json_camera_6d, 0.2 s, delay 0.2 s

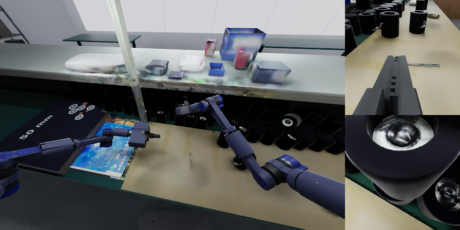R 81 -34 824, -23 2 97, 95 -20 23, 82. L -86 125 689, 99 12 10, -1 69 -73, 0. Base. Camera 731, -2 -70 -71
{"right": {"position": [0.081, -0.034, 0.824], "rotation": [-0.203, -0.979, -0.022, 0.953, -0.203, 0.226], "gripper": 0.082}, "left": {"position": [-0.086, 0.125, 0.689], "rotation": [0.157, -0.717, -0.679, -0.013, 0.686, -0.728], "gripper": 0.000}, "base": [0.000, 0.000, 0.000]}

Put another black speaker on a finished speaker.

{"right": {"position": [0.084, -0.037, 0.810], "rotation": [-0.203, -0.979, -0.023, 0.953, -0.203, 0.226], "gripper": 0.082}, "left": {"position": [-0.086, 0.125, 0.689], "rotation": [0.156, -0.718, -0.679, -0.013, 0.686, -0.728], "gripper": 0.000}, "base": [0.000, 0.000, 0.000]}
